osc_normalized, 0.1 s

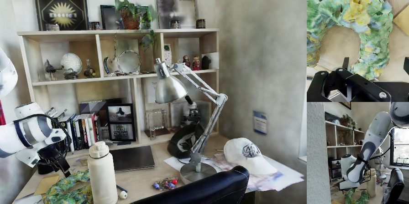R 519 319 82, 24 -7 -97, 16 99 -3, 88. Camera 63 -385 523, 88 44 -19, 43 -90 -6

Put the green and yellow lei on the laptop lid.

[0.001, 0.000, -0.048, 0.005, -0.002, 0.003, -0.99]
